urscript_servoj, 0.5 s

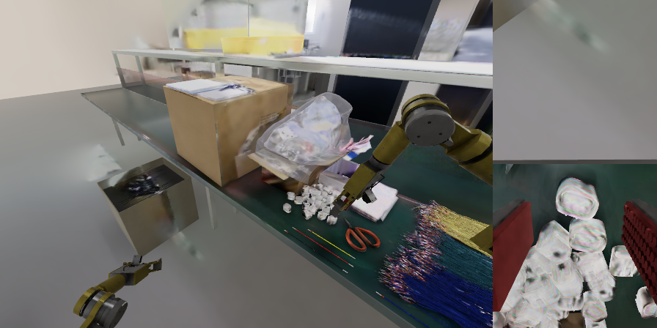R joints -24 64 -145 102 66 -103 29, 517 -294 73, 19 17 -97, -57 82 3, 47. L joints -79 -90 105 -100 19 44 -23, 569 423 -274, 74 1 -67, 2 -100 1, 83. Torso joints 27. Base. Camera 52 -2 533, 85 0 -53, 0 -100 -1
servoj([-0.4142, 1.1252, -2.5244, 1.7805, 1.1491, -1.8051, 0.5033]) # right
rq_move(112) # right
servoj([-1.3859, -1.5740, 1.8328, -1.7501, 0.3361, 0.7701, -0.4053]) # left
rq_move(0) # left
set_torso([0.027])
set_base([0.000, 0.000, 0.0000])

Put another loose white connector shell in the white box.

servoj([-0.4786, 1.1482, -2.5297, 1.7749, 1.0796, -1.7824, 0.6100]) # right
rq_move(113) # right
set_base([0.000, 0.000, 0.0002])
